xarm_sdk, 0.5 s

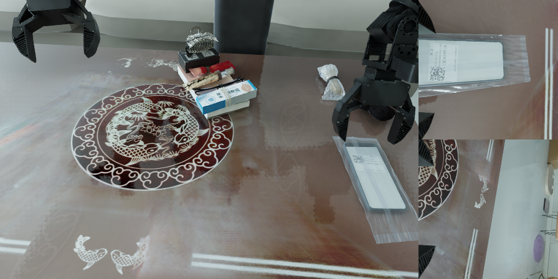R 472 -337 191, 78 23 -58, 28 -96 0, 94. L 479 273 44, 46 2 -89, 3 -100 0, 94. Camera 893 -14 493, -66 -7 -75, -11 99 1
right.set_servo_cartesian([472.0, -337.3, 191.1, -179.6, -54.7, 16.1])
right.set_gripper_position(850)
left.set_servo_cartesian([479.4, 273.3, 43.9, -179.8, -27.6, 1.6])
left.set_gripper_position(850)

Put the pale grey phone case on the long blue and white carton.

left.set_servo_cartesian([490.8, 291.4, 38.3, -179.9, -27.6, 5.6])
